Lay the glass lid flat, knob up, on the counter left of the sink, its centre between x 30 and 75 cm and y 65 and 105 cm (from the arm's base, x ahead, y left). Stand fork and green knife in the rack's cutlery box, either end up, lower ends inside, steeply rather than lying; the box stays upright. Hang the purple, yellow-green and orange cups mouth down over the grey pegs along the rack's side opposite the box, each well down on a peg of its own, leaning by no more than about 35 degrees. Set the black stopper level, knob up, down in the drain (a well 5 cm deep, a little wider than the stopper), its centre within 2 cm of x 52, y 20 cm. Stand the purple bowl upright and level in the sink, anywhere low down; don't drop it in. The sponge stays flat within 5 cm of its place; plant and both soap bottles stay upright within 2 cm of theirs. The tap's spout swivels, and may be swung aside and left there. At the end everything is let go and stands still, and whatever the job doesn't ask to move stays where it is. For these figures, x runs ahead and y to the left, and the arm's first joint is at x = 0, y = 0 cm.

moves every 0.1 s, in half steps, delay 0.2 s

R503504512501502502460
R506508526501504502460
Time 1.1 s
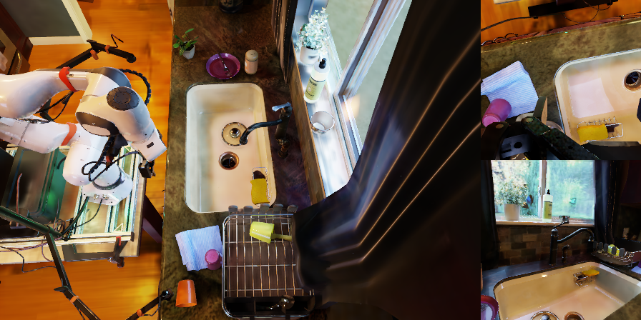C563 R430735363500600502511498599090e313683383

R512514556503508505460
R517520578502510508460
R517520578502510508470
R520522583502512508481
R523524586505514509491
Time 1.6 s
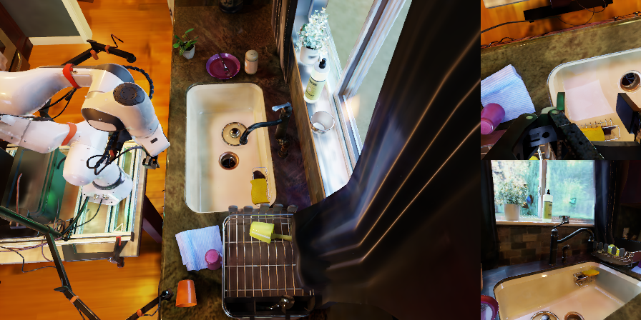C563 R432738372497600502514498599046e315682383

R524526593505514509500
R521518569503512505500
R522518570503512505500
R524518576506514506500
R526518592506514506500
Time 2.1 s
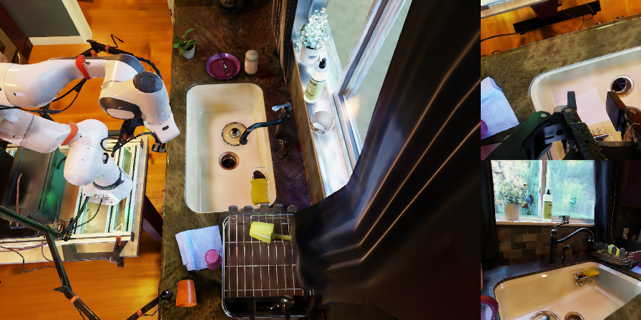C563 R434742385492600504520497598036e320679384

R523512572503512505500
R524512574503512505500
R526512580506514506500
R528516592507514508500
R524512574504512507500
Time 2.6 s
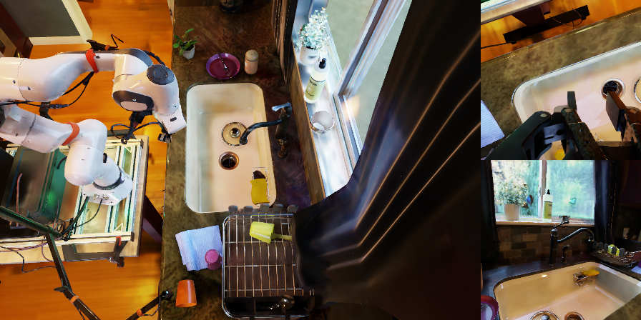C563 R437746400489599508528496596036e325676384

R525512575504512507500
R528514581506514506500
R528516592507514508500
R524512574504512507500
R524512576504512507500
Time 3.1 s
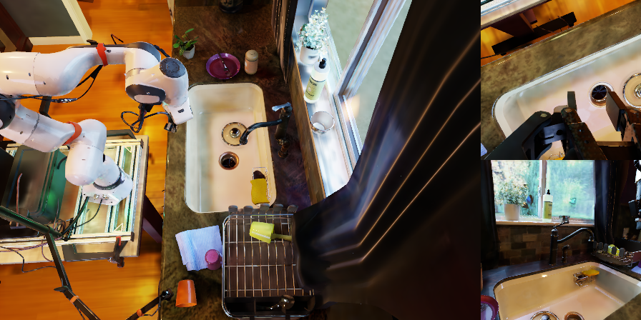C563 R440750412485598511534494594036e332673385

R528514583507514508500
R528516595507514508500
R524512576506512506500
R525512578506512506500
R526514584507514508500
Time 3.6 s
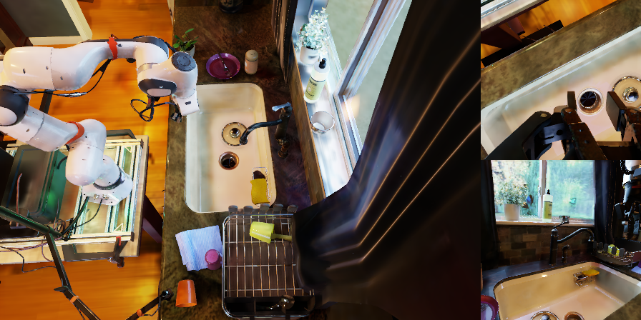C563 R443754426482597515540493591036e340670386

R528516595507516508500
R522512577506512506500
R524514581507512508500
R524514585507514508500
R526516596508516509500
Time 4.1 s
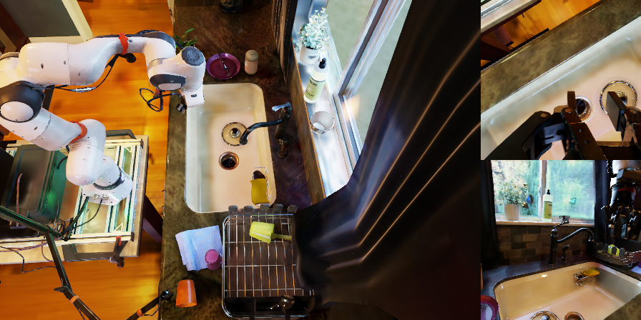C563 R446757439480596519546492588036e348669388

R523514579507512508500
R524514581507512508500
R525516587507514508500
R527518598507516508500
R521512580507512508500
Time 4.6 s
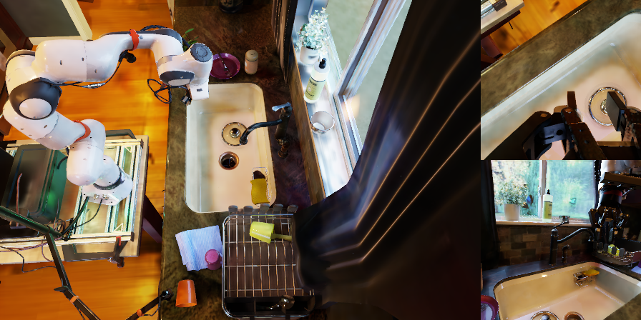C563 R449761454477594524553491584036e359668389

R522514582507514508500
R527516586509514508500
R529520597509516508500
R523516579507514508500
R524518581507514508500
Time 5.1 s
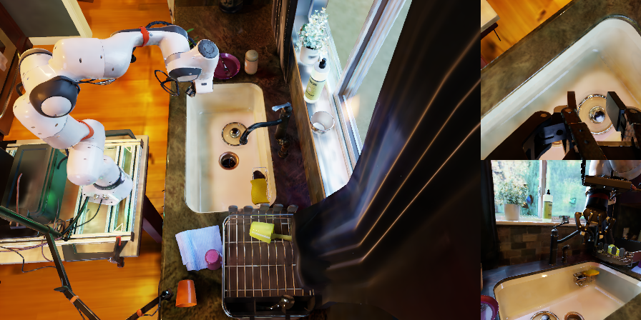C563 R452765467476593529559490580036e368668391

R527520586509514508500
R530522596509516508500
R524518576507514508500
R526522580508514509500
R530524584509514508500
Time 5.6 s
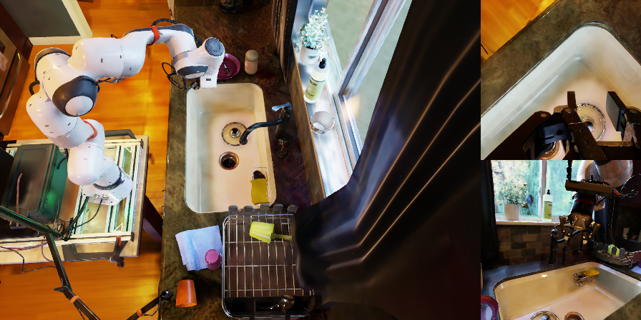C563 R456769480476591534564489576036e378670393

R534526594509516508500
R526520577508514507500
R527524579508514507500
R531526581508514507500
R534530591509516508500
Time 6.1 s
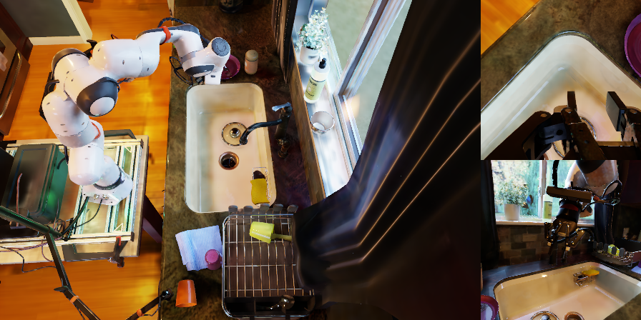C563 R460775493475589539570488571036e389674397

R529524573507512508500
R530528575507514508500
R536530578508514507500
R540536588508516507500
R532528571506512506500
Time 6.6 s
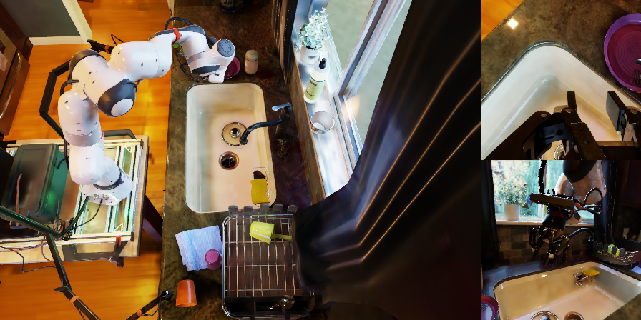C563 R464780505475586545575487565036e399679400

R535532572507514508500
R541536574506514506500
R547542581507516505500
R538534566505512504500
R539538567505514504500
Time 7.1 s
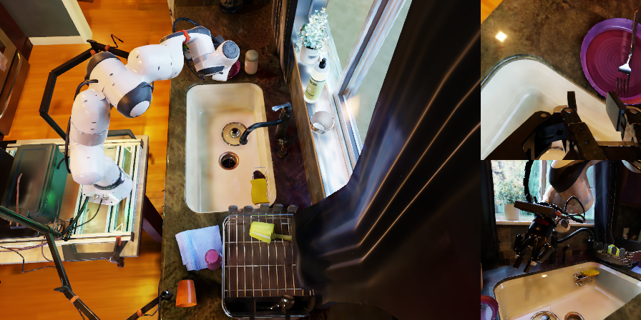C563 R469786518476582551580487558036e408686405

R544540572506514506500
R547544577507516505500
R540538565505514504500
R538536561505512504500
R535530556504512502500
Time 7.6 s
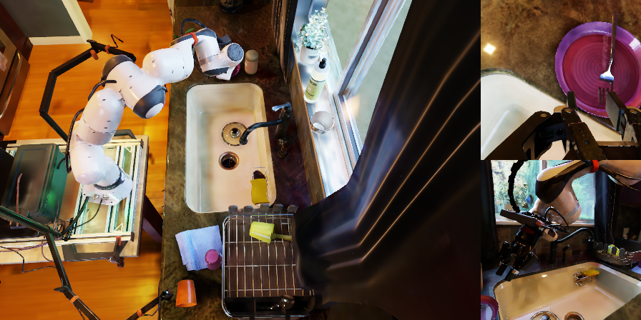C563 R474793529478579557584486552036e415695411

R535526552504512502500
R532524546503510501500
R528520539503508501500
R524516533501508502500
R521514527501508502500
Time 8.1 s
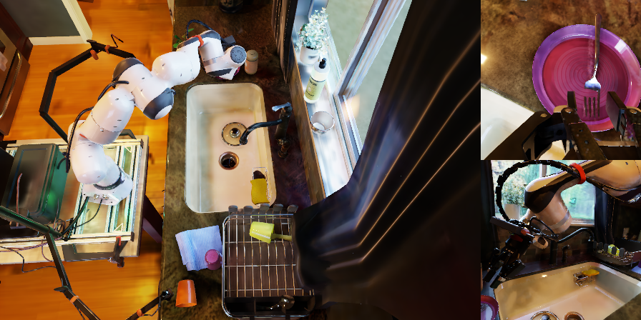C563 R479798538479577560587486547036e420703416

R521512525500508500500
R519512524500506500500
R519514524500506500500
R518514522500506500500
R516512516498506501500
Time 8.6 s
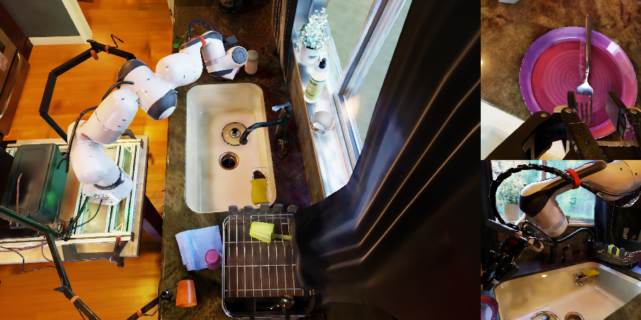C563 R481800542480576562588486545036e421707418

R513508511
R511504507
R508502507
R507502505
R505504504
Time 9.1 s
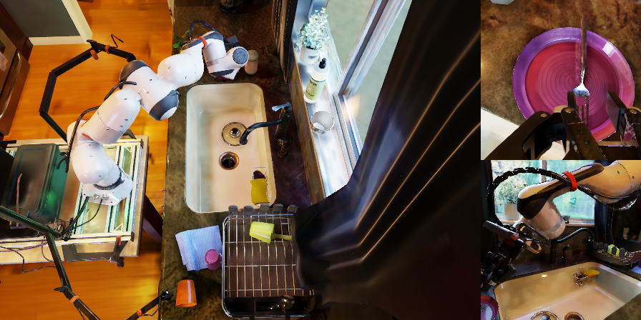C563 R482801543481575563589486544036e422709419

R504504502
R503504501
hold
hold
hold
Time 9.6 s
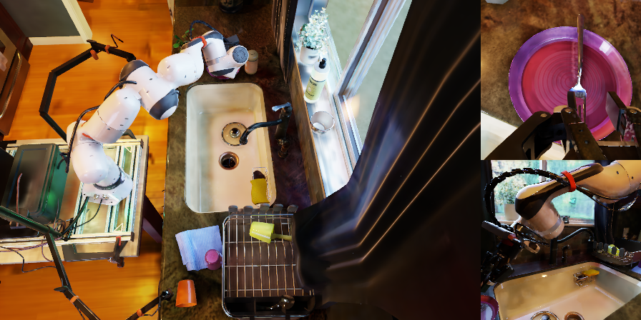C563 R483802544482576562589486543036e422710421

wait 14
R497506506499500503500
R495512512499500505500
R491532533495502512500
R489550553491504517500
R490564566491504517500
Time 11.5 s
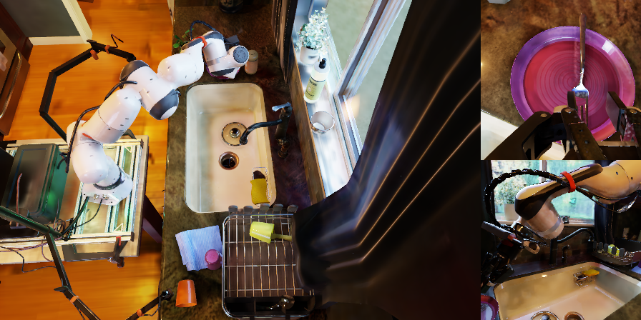C563 R482802544480576562589489543036e422711421

R492568570495504515500
R498558561497504511500
R504548551500504507500
R505538541
R506530534
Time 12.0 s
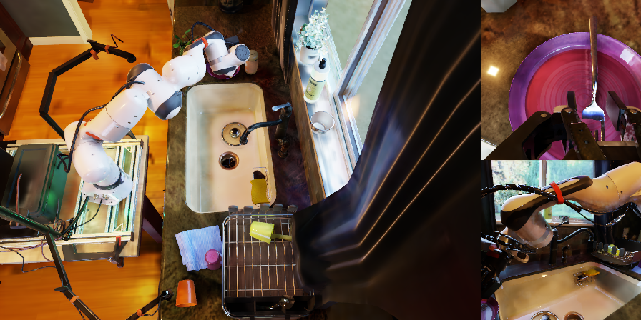C563 R477812553473577558590500543036e422722429

R506520526
R504518523
R503516521
R502516520
R502518520
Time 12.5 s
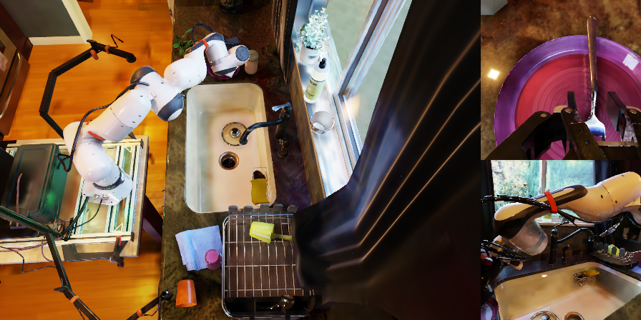C563 R477816558472576559591501542036e422729432

R502516515
R504516514
R504514514
R504512511
R503510510
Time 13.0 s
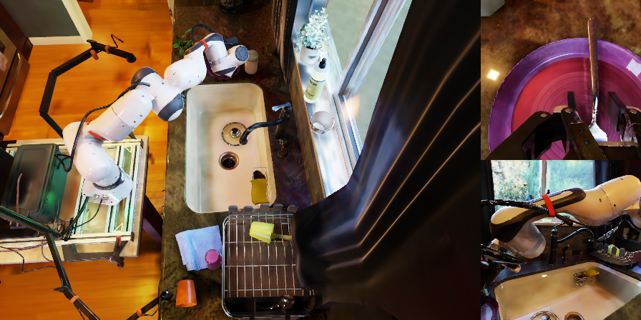C563 R476818560472576559591501542036e422732434

R504508507
R506506506
R506506506
R506506506
R503506505
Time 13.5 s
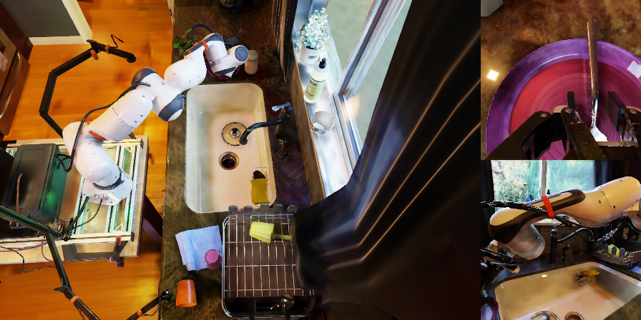C563 R476819560472576559591501542036e422733434

R502504503
hold
hold
hold
hold
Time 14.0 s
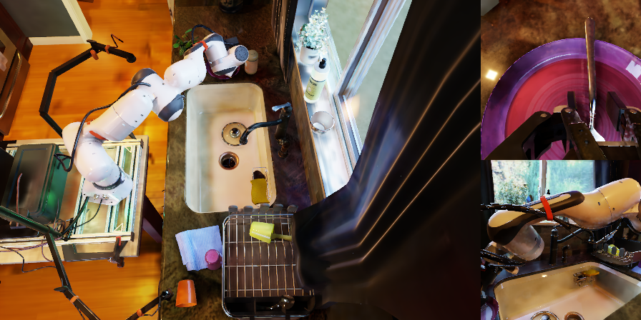C563 R476820561473576559591500541036e421734435

hold
hold
R499500498500498500464
R499500498500500500464
R499500498500500500468
R500500500500500500478
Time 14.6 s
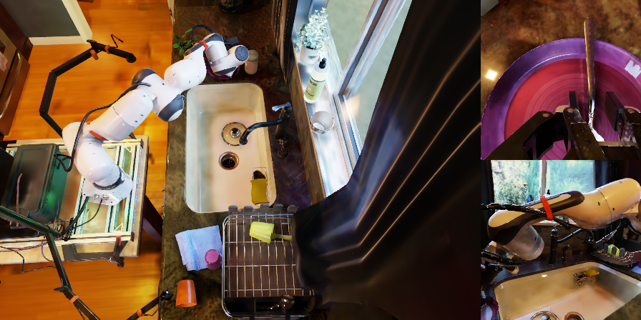C563 R477820561473576559591500541028e421734435

R500500500500500500488
R500500500500500500493
R500500500500500500493
R500500500500500500493
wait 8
R501488497
R499476494
R501446486
R500418477
R493400448495500499493
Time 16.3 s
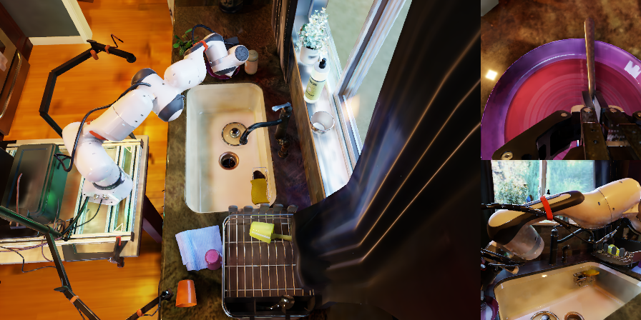C563 R477818561473576559591500541007e421732434

R482394418490500499493
R474410395486502499493
R466428381484502500493
R463444376483502498493
R463464401488502500493
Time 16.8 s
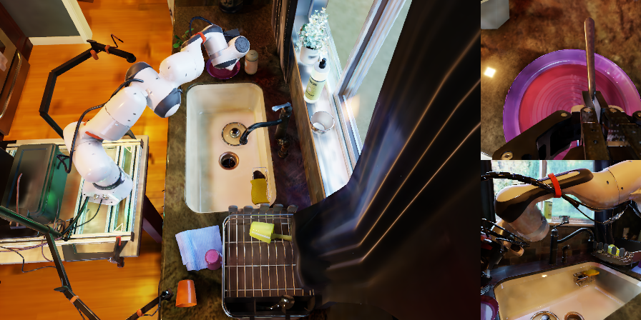C563 R479803555476578557591498541007e420720430

R463466404488504500493
R463464404489504497493
R464458398488506495493
R469462419491506496493
R470458416491506496493
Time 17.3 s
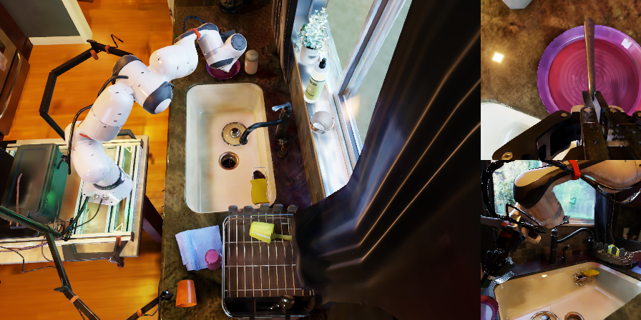C563 R476796539477583551591501541007e416704421

R469458411491506496493
R469454403491506496493
R472462419494504497493
R468460417492504498493
R465458412492504498493
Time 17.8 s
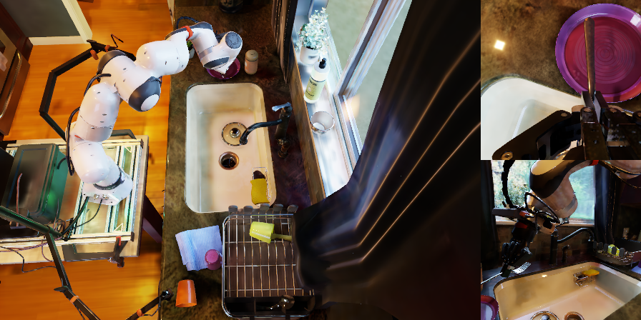C563 R474790526481587546592501538007e410692415

R462454402489504497493
R467462420492504498493
R467462415492502498493
R467462411489502497493
R467460399487502498493
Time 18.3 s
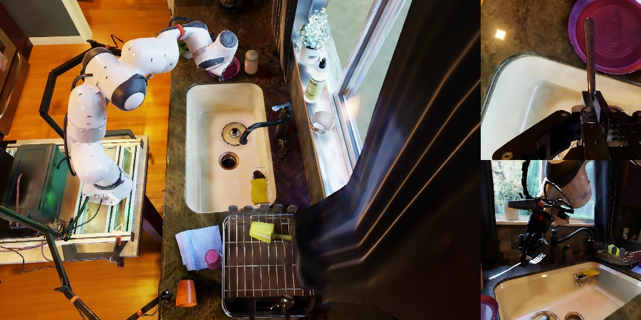C563 R472783513483590541593501536007e402683409

R472468419491502496493
R473468414491502496493
R473470409488502495493
R473468398486502496493
R476474419489502497493
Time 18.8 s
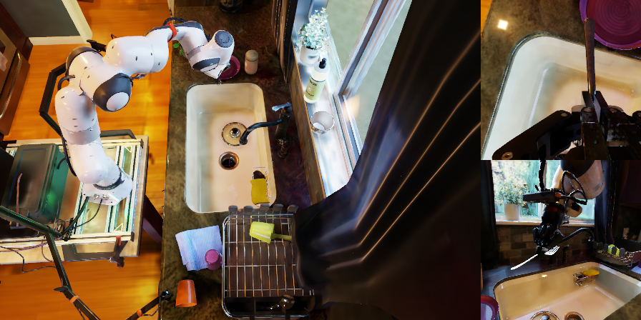C563 R470777499485592536594502534007e394677402

R478474415490502494493
R478474411488502495493
R478474399487502494493
R482472393485502495493
R482472390485502495493
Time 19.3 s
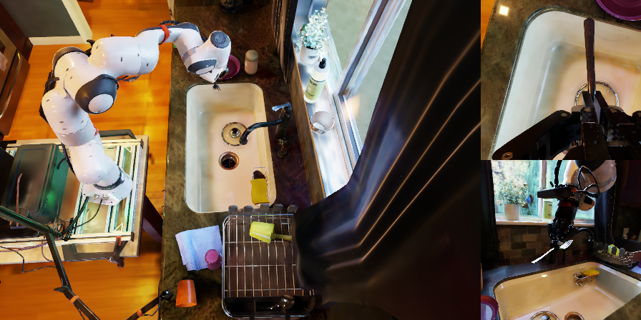C563 R469773486487594531595502532007e387673398

R482472390485502495493
R483480420491502496493
R483484420491502496493
R485486414490500494493
R489486402488500495493
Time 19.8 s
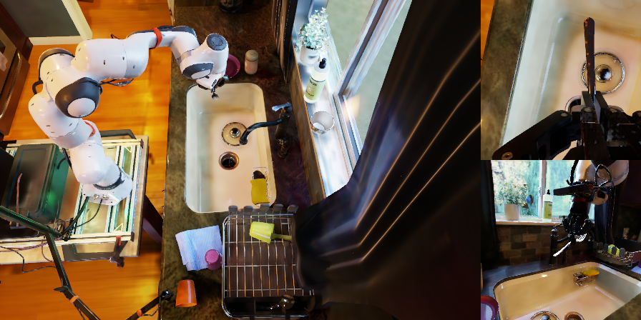C563 R469768469490597523595503530007e379670392

R488490424491500496493
R489488421491498496493
R488488416491498496493
R491488406488498495493
R491490424493496495493
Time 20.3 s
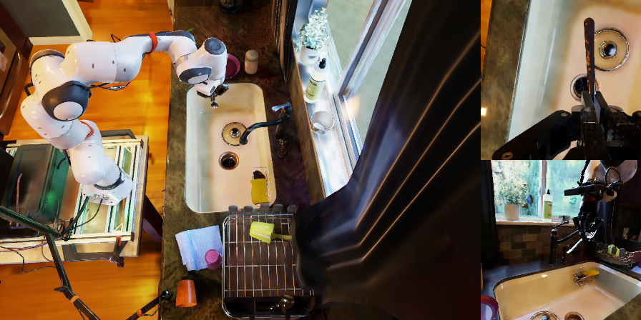C563 R470766455491598517596504526007e374668389

R491490422493496495493
R491488417491494496493
R493488405488494495493
R492490426491494496493
R491490424491494496493
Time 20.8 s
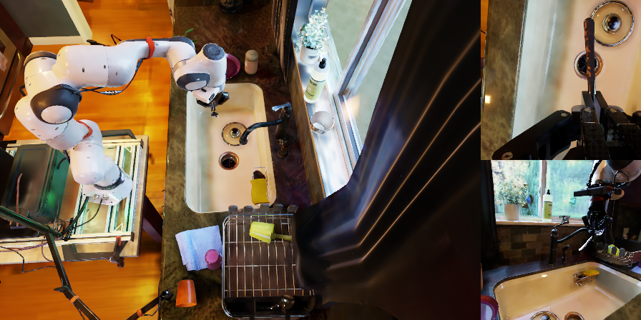C563 R472764441493599511597504523007e370668387

R490490420491494496493
R492488407491494496493
R490490427494494497493
R491490424492494498493
R491490422491494496493
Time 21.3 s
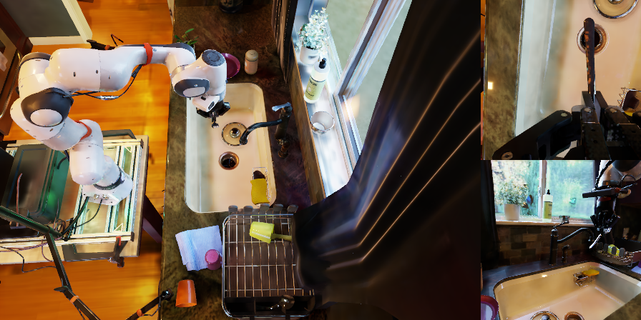C563 R473762426495600505598504521007e366667384

R493488412488494495493
R490492432492492498493
R491490429492492498493
R492490423491492496493
R494488411489494497493
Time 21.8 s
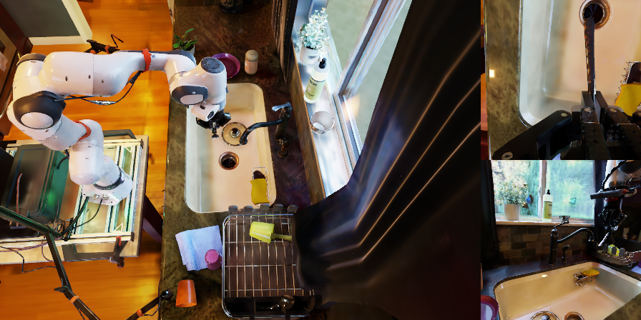C563 R474759410496600498598504519007e363667383

R490490432492492498493
R491490429492492498493
R493490425490492499493
R495490412487494498493
R494492434492492498493
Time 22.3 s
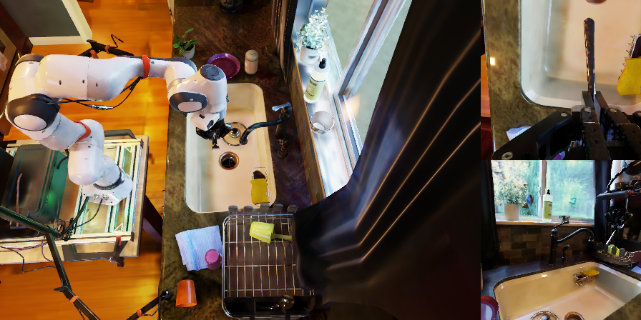C563 R476757395497600491598504517007e361667382

R496492433492492498493
R497492428490492499493
R499490415488494500493
R498492437493492500493
R501492434493492500493
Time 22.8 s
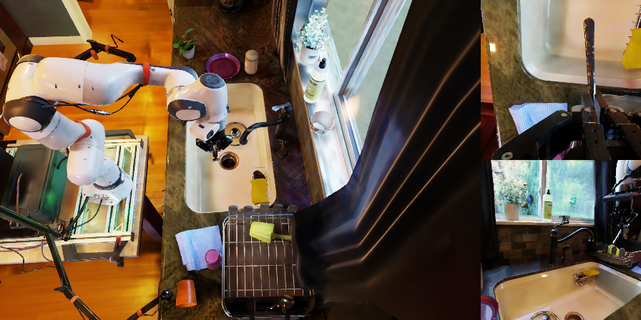C563 R477756382498599485599504515007e361667381

R506490431490492499493
R511488420487492498493
R511490440492492498493
R517494437492492498493
R522496430492492498493
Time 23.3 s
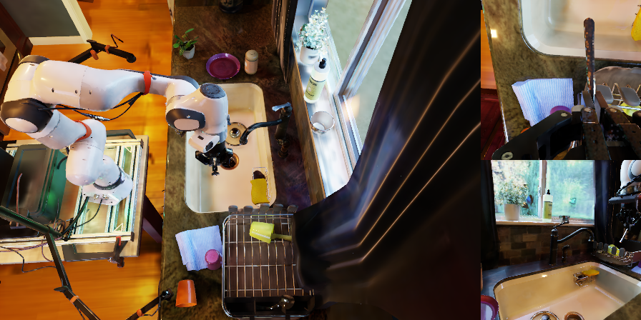C563 R477755367498598479599505512007e361667381

R528496417490492499493
R527500438492490498493
R533502437492490498493
R535502433490490499493
R539502420489490497493
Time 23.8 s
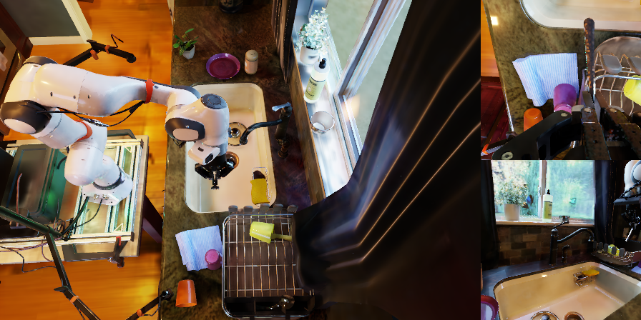C563 R479753352497596473599505509007e363667380

R534502439492490498493
R537504437492490498493
R539502431490490499493
R543502419489492497493
R538504438492490498493
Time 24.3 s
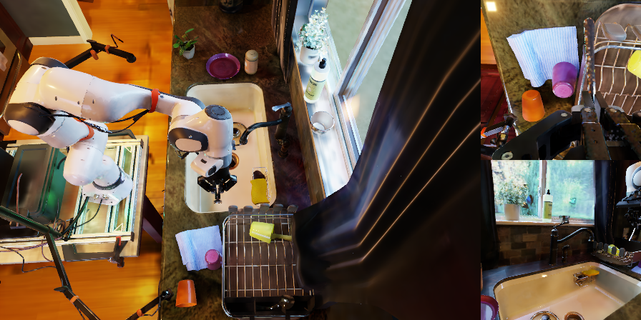C563 R481753340497594467600505507007e367667379

R539506436493490500493
R543506431490490499493
R548506419488490500493
R541506439493490500493
R542508436493490500493
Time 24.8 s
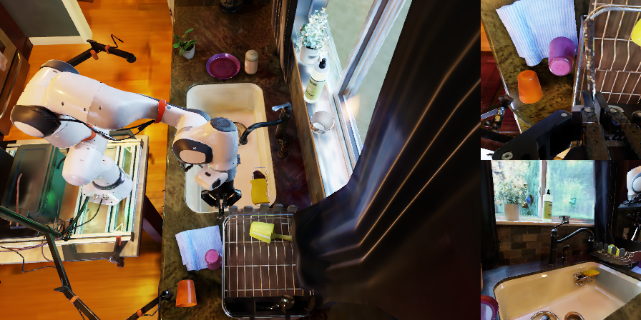C563 R485753326497592461600505505007e372668377

R545506430490490499493
R548506419488490500493
R543506438491490501493
R543508435491490501493
R548508431491490501493
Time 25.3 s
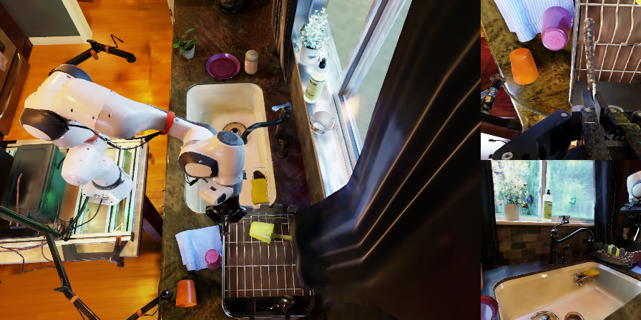C563 R489753312497589455600505502007e379669375

R549506418488490500493
R543506435493490500493
R544508433491490501493
R547508429491488501493
R551508417489490502493
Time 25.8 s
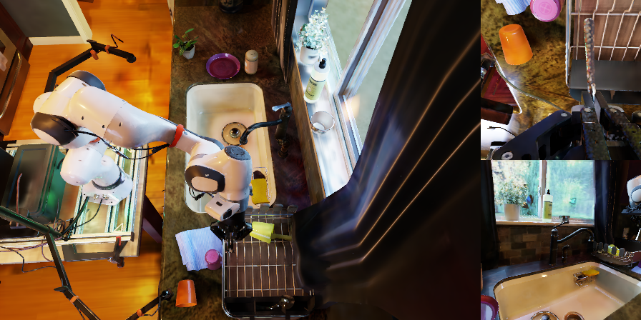C563 R493753298496586449600505500007e386671373

R544508437492488502493
R547510433492490502493
R549510430491490501493
R553508416489490502493
R545508434492488502493
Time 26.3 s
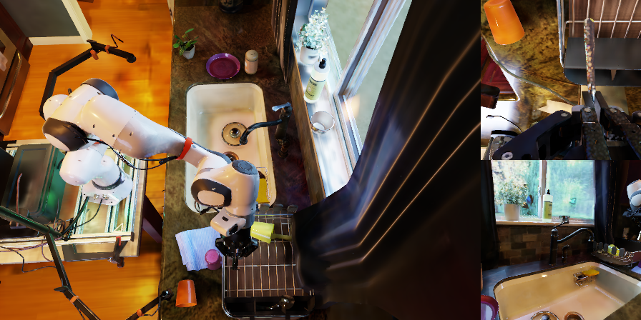C563 R497754285495583444600505498007e394675370

R548510431492488502493
R550510427489490502493
R552508419489490502493
R545510434492490502493
R545510439492490502493
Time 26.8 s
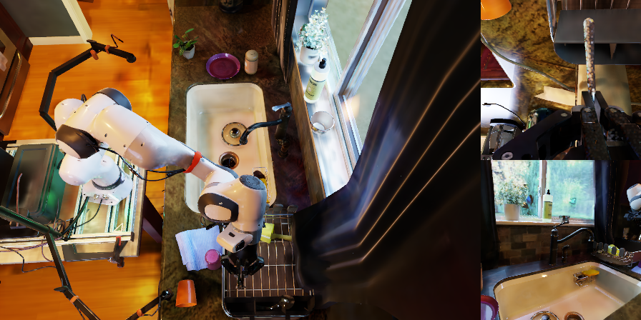C563 R502754271494579439600505496007e401679366

R544510444492488502493
R543508450494488501493
R538508455495488503493
R535508461497488502493
R533508469498488504493
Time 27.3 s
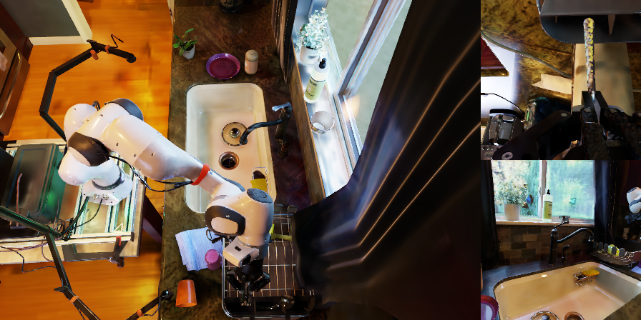C563 R505754260493575435600504493007e408684362

R532510475499488503493
R531510477499488503493
R527510479499488503493
R527510479499488503493
R526510480499488503493
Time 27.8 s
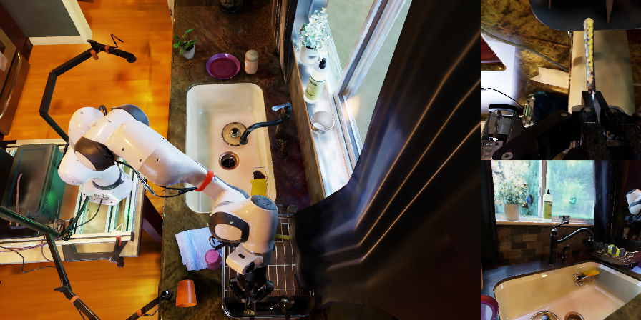C563 R507754255492574433600504493007e411687360

R524510486499486503493
R523510491502486503493
R522510494502486503493
R521510497502486503493
R520510498502488503493
